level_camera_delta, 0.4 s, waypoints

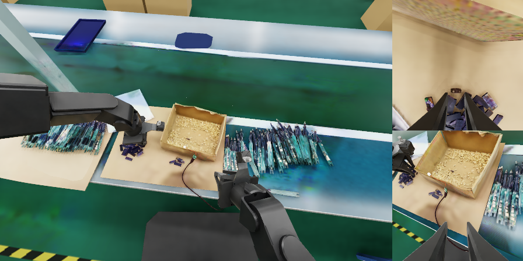R 73 490 133, -36 67 65, 93 28 23, 26. L -198 598 292, 10 99 0, 7 -1 -100, 21. Base. Camera 620, 0 87 49, 100 0 0

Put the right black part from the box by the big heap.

R500500500500500500501 L501493499500501501499 B500500500
